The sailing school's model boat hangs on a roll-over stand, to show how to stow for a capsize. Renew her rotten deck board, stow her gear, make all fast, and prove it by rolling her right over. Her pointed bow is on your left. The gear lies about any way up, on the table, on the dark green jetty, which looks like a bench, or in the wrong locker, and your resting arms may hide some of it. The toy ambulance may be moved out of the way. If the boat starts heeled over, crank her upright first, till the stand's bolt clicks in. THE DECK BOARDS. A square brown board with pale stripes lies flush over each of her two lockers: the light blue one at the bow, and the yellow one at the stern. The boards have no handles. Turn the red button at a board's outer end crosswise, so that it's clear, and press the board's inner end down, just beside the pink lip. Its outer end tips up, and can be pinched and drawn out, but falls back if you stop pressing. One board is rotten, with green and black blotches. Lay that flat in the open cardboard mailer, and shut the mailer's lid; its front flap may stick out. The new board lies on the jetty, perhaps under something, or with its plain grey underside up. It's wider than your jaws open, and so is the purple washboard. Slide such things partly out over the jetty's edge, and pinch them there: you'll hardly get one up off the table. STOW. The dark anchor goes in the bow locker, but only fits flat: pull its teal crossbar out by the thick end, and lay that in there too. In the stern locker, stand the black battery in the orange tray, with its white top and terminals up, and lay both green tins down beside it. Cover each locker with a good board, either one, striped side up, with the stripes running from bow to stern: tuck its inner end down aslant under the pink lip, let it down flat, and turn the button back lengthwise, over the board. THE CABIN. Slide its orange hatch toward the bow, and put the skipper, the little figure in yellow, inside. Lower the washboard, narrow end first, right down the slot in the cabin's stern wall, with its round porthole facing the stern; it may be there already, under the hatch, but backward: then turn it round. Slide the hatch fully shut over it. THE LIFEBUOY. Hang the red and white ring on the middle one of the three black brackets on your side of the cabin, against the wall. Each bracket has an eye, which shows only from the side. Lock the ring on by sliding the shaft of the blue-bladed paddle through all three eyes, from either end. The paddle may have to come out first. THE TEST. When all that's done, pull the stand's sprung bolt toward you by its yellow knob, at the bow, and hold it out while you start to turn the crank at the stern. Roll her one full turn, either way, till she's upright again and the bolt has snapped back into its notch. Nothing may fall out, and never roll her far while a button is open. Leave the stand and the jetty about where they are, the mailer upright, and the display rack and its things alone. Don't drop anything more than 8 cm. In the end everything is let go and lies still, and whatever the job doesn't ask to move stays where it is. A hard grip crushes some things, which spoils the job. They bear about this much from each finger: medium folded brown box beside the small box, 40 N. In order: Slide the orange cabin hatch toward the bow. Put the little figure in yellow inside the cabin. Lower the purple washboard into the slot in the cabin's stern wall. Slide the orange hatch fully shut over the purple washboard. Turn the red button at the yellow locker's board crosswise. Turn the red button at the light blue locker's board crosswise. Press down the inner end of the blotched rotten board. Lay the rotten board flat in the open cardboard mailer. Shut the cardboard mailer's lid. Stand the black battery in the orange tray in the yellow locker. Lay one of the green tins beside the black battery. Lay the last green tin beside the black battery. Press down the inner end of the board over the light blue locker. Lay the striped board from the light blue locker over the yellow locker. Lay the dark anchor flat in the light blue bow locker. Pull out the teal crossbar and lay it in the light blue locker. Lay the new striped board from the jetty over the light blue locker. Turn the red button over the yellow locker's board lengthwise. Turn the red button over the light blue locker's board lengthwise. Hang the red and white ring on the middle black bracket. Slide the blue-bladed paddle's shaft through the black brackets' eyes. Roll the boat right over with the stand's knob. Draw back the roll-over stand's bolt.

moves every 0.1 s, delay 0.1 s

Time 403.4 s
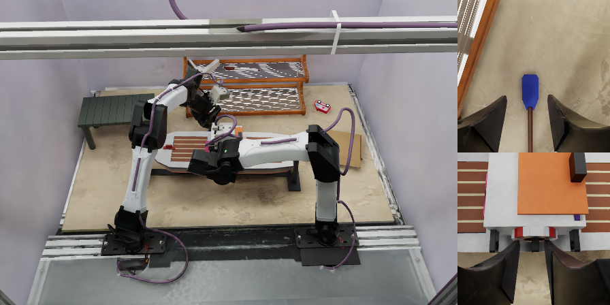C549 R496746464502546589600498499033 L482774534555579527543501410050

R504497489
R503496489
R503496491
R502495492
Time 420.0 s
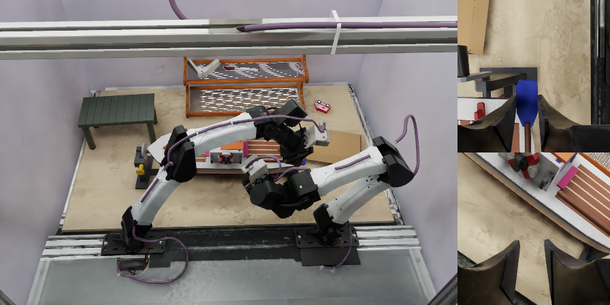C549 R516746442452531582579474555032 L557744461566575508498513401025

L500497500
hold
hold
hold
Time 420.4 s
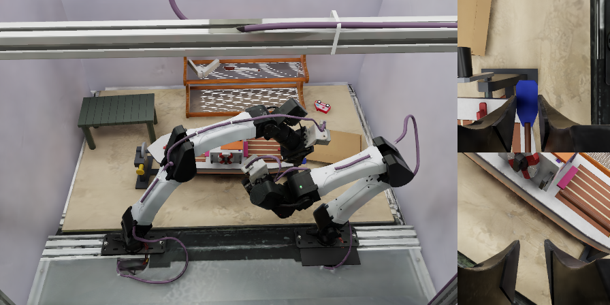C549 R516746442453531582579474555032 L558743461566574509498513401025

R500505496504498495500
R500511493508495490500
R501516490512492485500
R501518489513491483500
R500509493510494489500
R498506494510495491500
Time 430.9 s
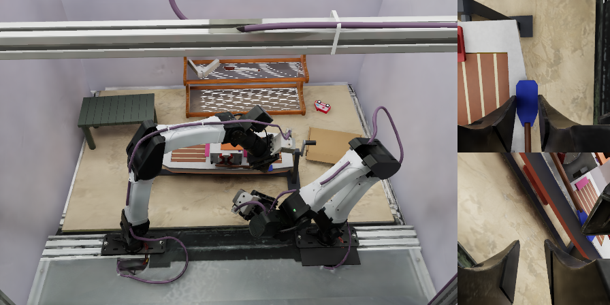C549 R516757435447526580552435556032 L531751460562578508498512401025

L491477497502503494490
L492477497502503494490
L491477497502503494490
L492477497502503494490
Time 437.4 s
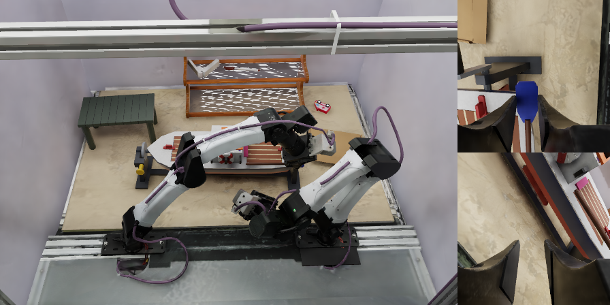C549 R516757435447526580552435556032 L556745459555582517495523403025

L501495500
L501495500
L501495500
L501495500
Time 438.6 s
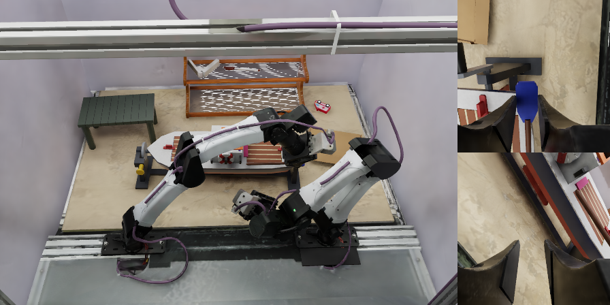C549 R516757435447526580552435556032 L557744459556581518497524403025

L500502501
L500502501
R486496498503502498500 L500501501502500500490
R471493497505503496500 L500499501504499500490
R459489496506505496500 L499498500506499500490
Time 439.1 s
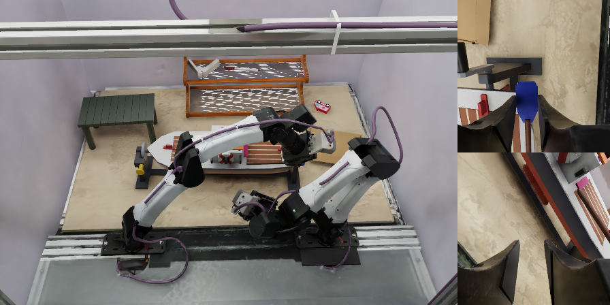C549 R515758435447527581550433555032 L556744459556581518497524403025

R453481496506505500500 L500494499507499500490
R459477500505506503500 L501492498507500499490
R465477501505506504500 L502490497506500498490
R472480502505506503500 L501492498505500498490
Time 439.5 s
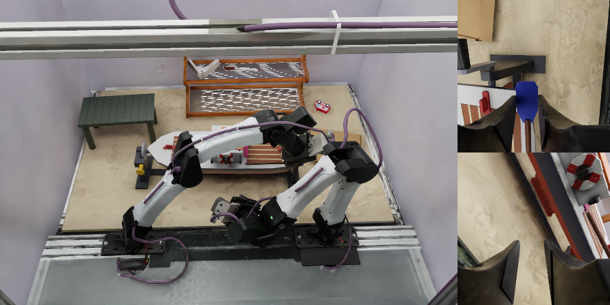C549 R505758432450527583545426551032 L556744460555581522498528404025

R477482503505506503500 L501494499505500499490
R482483504504505503500 L501495499504500499490
R486484505503505504500 L502497498504501500490
R491486505502504504500 L501496497506501500490
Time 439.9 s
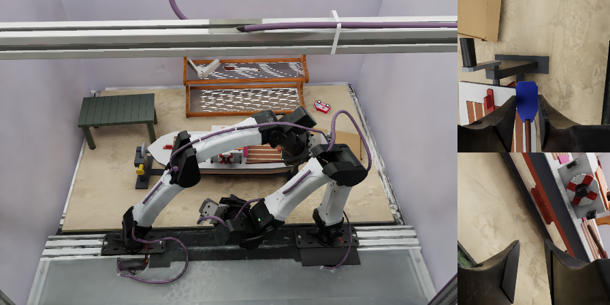C549 R497756431453525585544423547032 L556743460556579526500531405025

R493487505502504505500 L500493497508500499490
R495488505502504505500 L499491497510500499490
R495488505501504505500 L500488499511499498490
R495489505501504505500 L500488501509499498490
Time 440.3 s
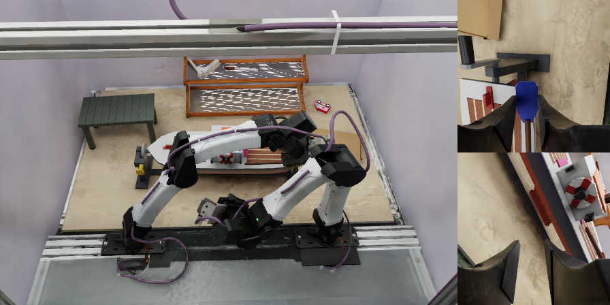C549 R496755431453524585544423546032 L555742458555578530500536407025

R495489505501504505500 L500492503507499499490
R496490504501503504500 L498496503504500500490
R498494502501502503500 L497499503
R499497500 L497501501
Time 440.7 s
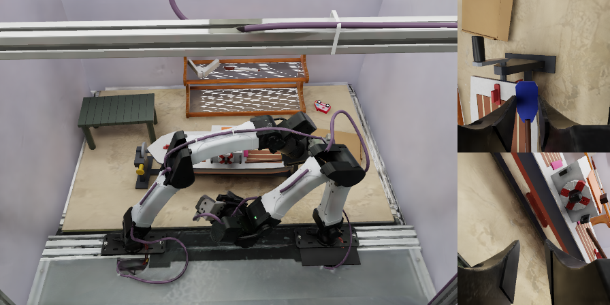C549 R496753432455522586547424544032 L555740459556575535502541409025

L498499501
L499498501
L500498502
L500498501
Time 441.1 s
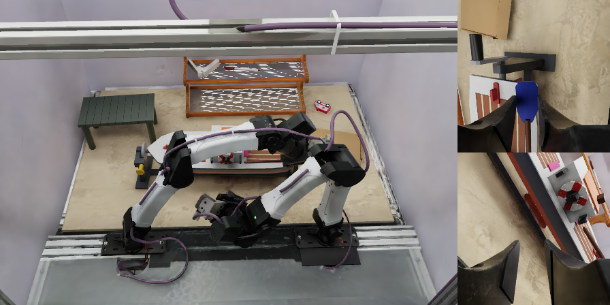C549 R495752433455521587549424543032 L555740459556575535501541409025

hold
hold
hold
hold
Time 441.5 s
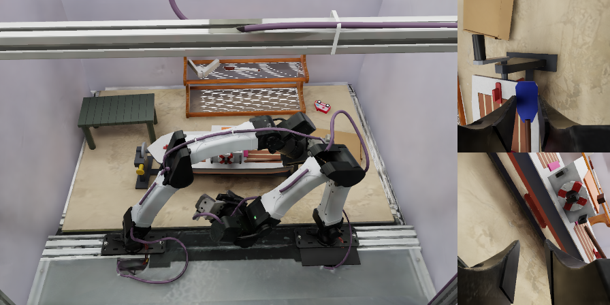C549 R495752433455521587549424543032 L555740459556575535501542409025

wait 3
L499501500
L497501500
L496501500
L496499500
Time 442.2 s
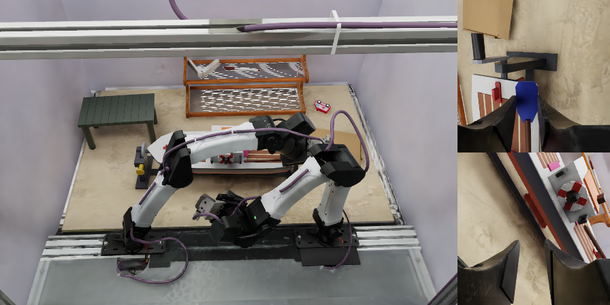C549 R495752433455521587549424543032 L554740459556575535501542409025

L497497501
L497497502
L496498502
L496499502
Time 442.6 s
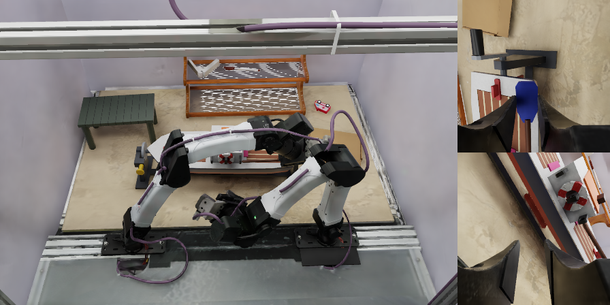C549 R495752433455521587549424543032 L553740458556575535500542409025

L496499502
L496500503
L495500503
L494501503
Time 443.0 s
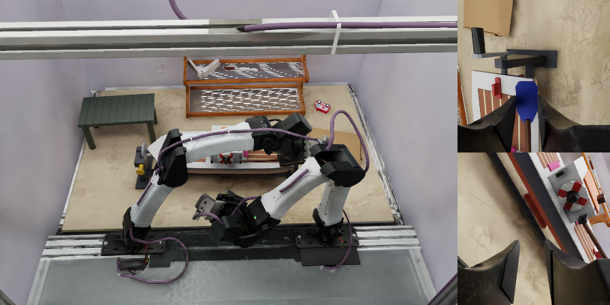C549 R495752433455521587549424543032 L552739458556574536500543410025

L493501503
L492502503
L491501503
L491501503
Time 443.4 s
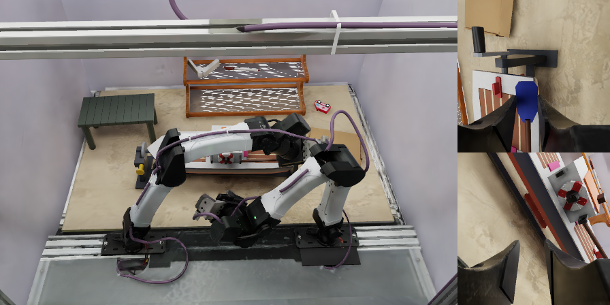C549 R495752433455521587549424543032 L552739458557574536500544410025

L490502503
L489502503
L490503503
L491503503498498502490
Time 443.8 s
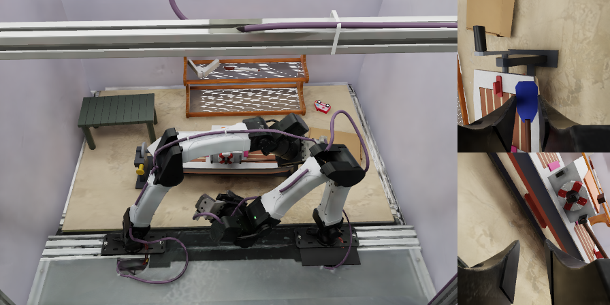C549 R495752433455521587549424543032 L551739458558573536500544410025

L492504502498499502490
L492504502498499502490
L492504503498498502490
L494503502498498502490
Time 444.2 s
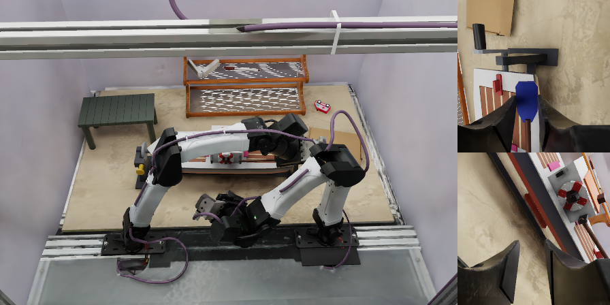C549 R495752433455521587549424543032 L550739458558573536500544410025

L495503502498498501490
L497502501
hold
hold
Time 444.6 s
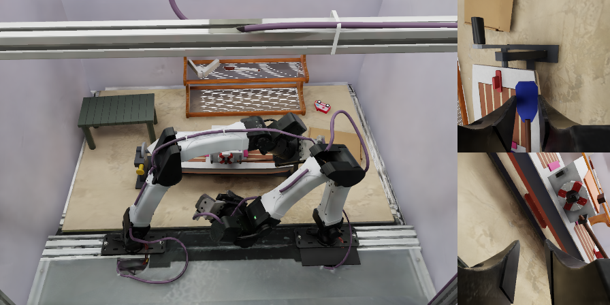C549 R495752433455521587549424543032 L549739459556574536500544410025

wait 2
L500502499499500501490
L498504499499500502490
L497505499500500504490
L496507499500500505490
L495508499500500506490
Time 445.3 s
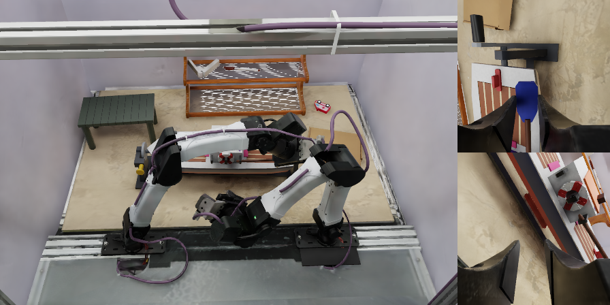C549 R495752433455521587549424543032 L548740459555575536500543410025

L496509499500500506490
L496510500500500506490
L497510501501500506490
L496511501501500506490
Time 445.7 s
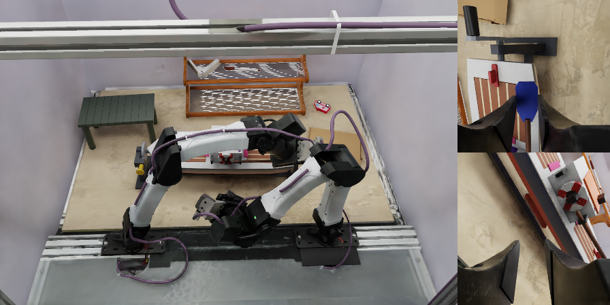C549 R495752433455521587549424543032 L546741459553577535499542409025

L495511501501500507490
L494511501501501506490
L492510501501501506490
L492509502501500505490
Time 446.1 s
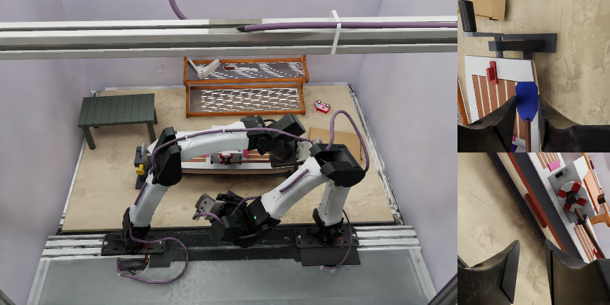C549 R495752433455521587549424543032 L545742458551578535498542409025

L490509501501501505490
L488509501501501504490
L488507500501501503490
L489505500
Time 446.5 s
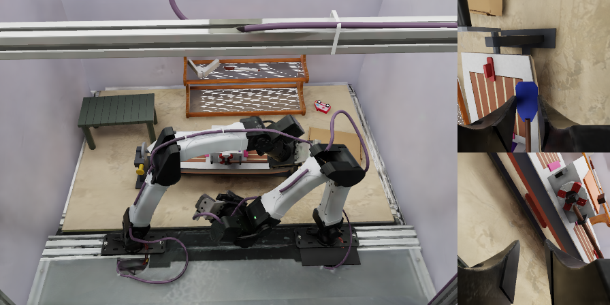C549 R495752433455521587549424543032 L543743458549580535497542410025

L493503500
L493502500
L491504500
L489504499
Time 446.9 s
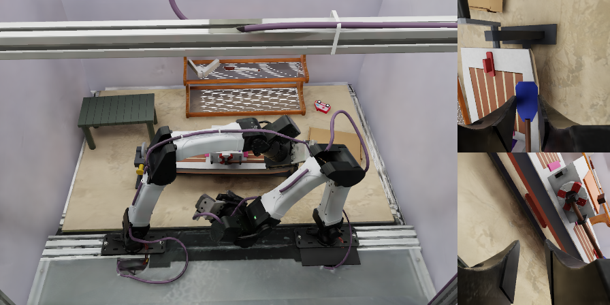C549 R495752433455521587549424543032 L541743459550579536497543410025

L487504499499500503490
L484505499499500504490
L482505499499500505490
L479505499499500505490
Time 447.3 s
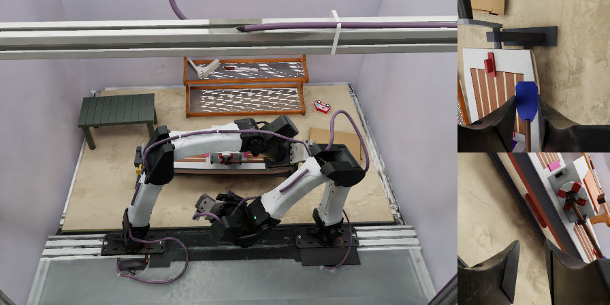C549 R495752433455521587549424543032 L541743459553577536498544410025

L500500500500500500490
hold
hold
hold
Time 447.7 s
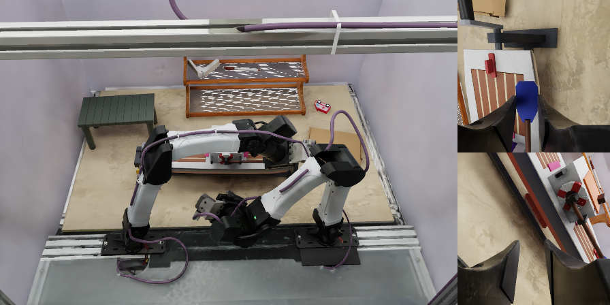C549 R495752433455521587549424543032 L541743459554576536498544410025

L500501500
L501502500500499503490
L501503501500499504490
L502505501499499505490
L502509500500499506490
L503513501500500507490
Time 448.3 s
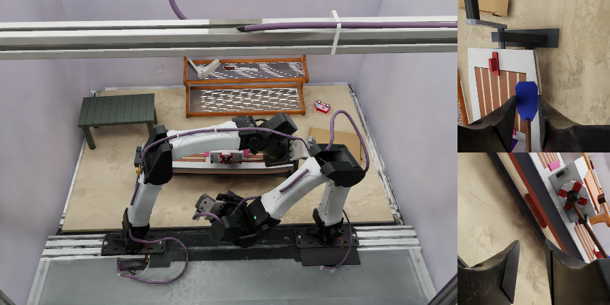C549 R495752433455521587549424543032 L541740459554576536500543410025

L505516501501500507490
L506517501501501507490
L505516501502501506490
L505515501502501505490
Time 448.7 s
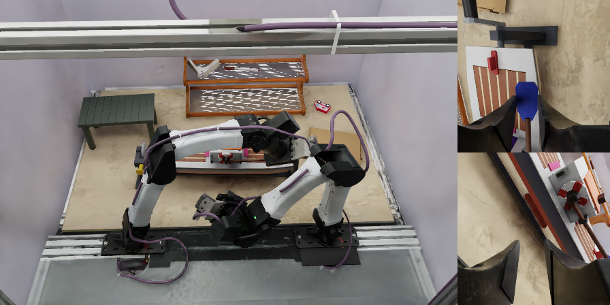C549 R495752433455521587549424543032 L541741459551579535499541409025

L505514501502501504490
L505514501502501504490
L505514501502501504490
L505513500502501504490
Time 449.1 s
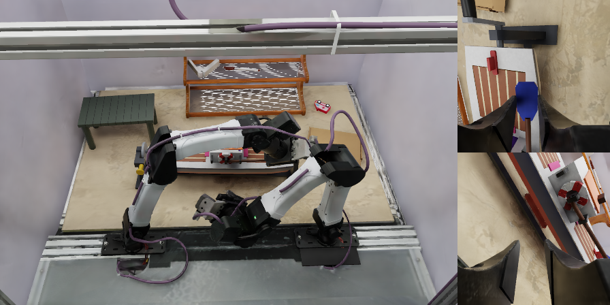C549 R495752433455521587549424543032 L541741459550579536499542409025

L504510500501501503490
L504505500
L503501499
L503499499
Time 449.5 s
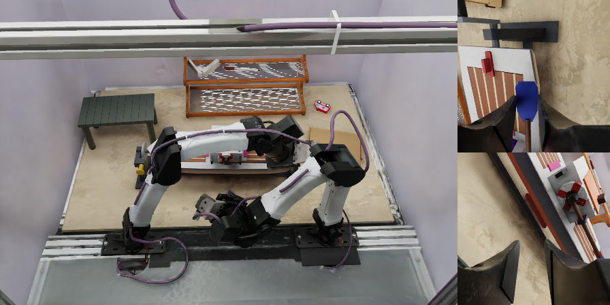C549 R495752433455521587549424543032 L542744460546581537497543410025

L503498498
L503498498
L503498499
L502498499
L502498499
L502498499
L502498499
L502498499
L502498500
L502498500
L502498500
L502498500
L502498500
L501498500
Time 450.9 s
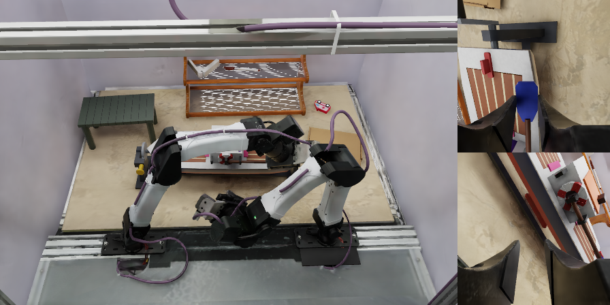C549 R495752433455521587549424543032 L542744459547581536497543410025

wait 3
L498499501
L497499501
L495500501
L494500500
L492500500
L491500500
L489501500
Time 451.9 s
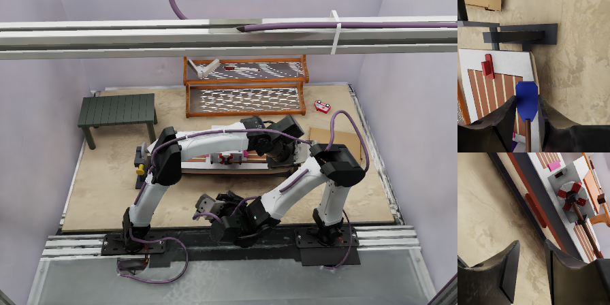C549 R495752433455521587549424543032 L542744459547580536497543410025

L487500500501500501490
L485499500
L482498500
L479498500
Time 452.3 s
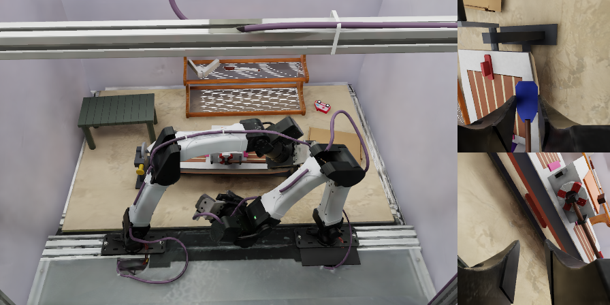C549 R495752433455521587549424543032 L542745459548580536496543410025

L478498500
L477498501
L477499502
L475499502499498502490
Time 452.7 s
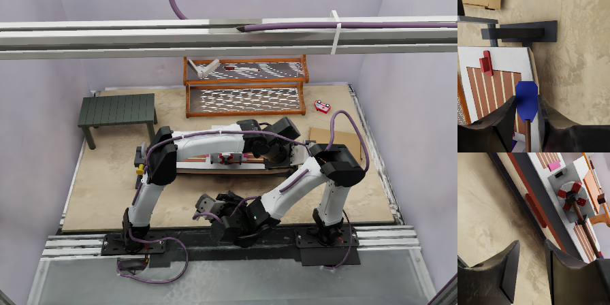C549 R495752433455521587549424543032 L540745459549579537496544410025

L473500501498498503490
L471500500498498504490
L468501499498498504490
L465501499498497505490
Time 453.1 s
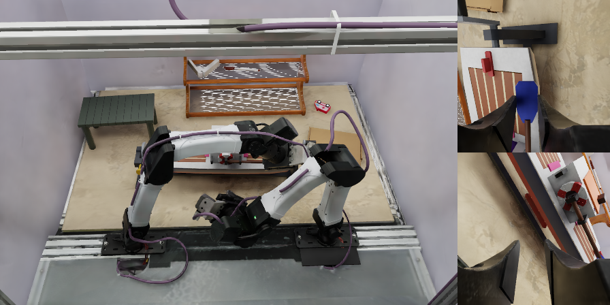C549 R495752433455521587549424543032 L540744459552577537496545411025

L463501500498497506490
L500500500500500500490
hold
hold
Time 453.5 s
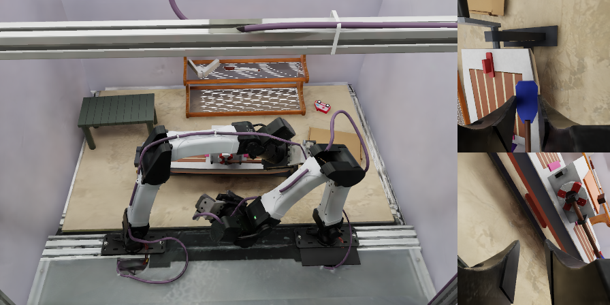C549 R495752433455521587549424543032 L540744459554576536496545411025

L497500503
L497500503
L497501503
L497501502
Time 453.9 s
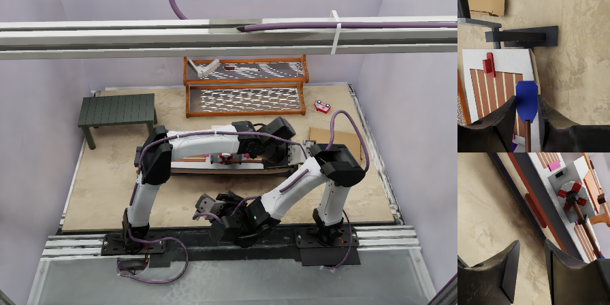C549 R495752433455521587549424543032 L540744459554576536496545411025

L497501502
L497501502
L498502503
L499502504499497501490
L500503505499496502490
L501503505499496502490
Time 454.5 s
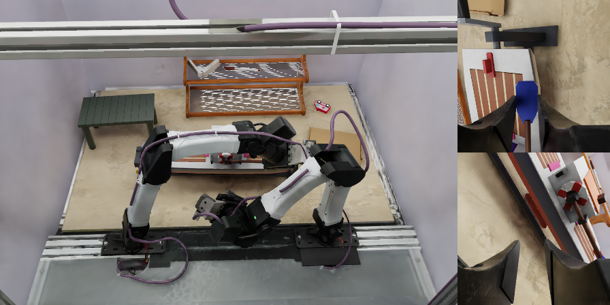C549 R495752433455521587549424543032 L541744459554576536496545411025

L499504505499496502490
L496505504499496502490
L494505504499497502490
L492504503499497502490
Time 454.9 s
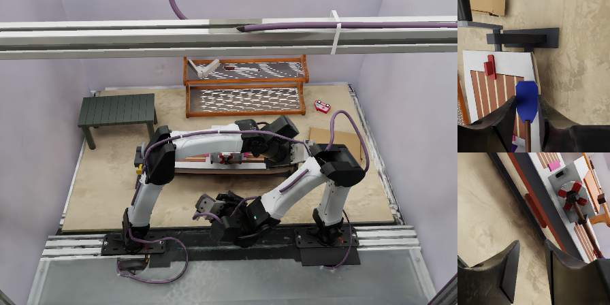C549 R495752433455521587549424543032 L542744460553577536498544410025

L491505503500497502490
L491504503
L490504502
L489504502
L487504502
L486504502
L485504502
